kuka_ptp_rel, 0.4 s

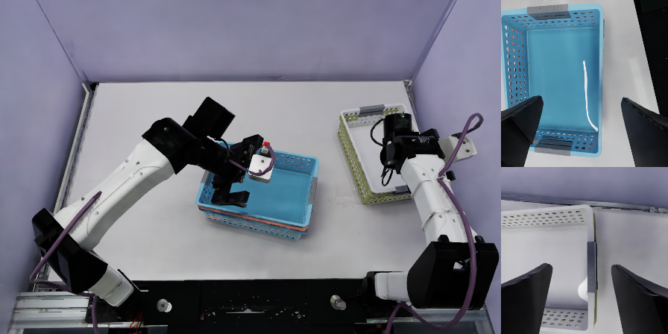R joints -4 78 66 -55 51 71, 279 -430 197, 21 -79 -57, -98 -15 -15, 67. L joints -42 91 94 -62 37 54, 214 1 256, -9 -73 -68, -96 24 -13, 85. Camera -156 8 963, 51 -1 -86, -2 -100 1

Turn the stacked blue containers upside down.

R: GRIP(68.4)
L: PTP_REL {A1 -3.95, A2 -0.51, A3 -8.95, A4 5.83, A5 -7.57, A6 -1.27}
L: GRIP(67.8)
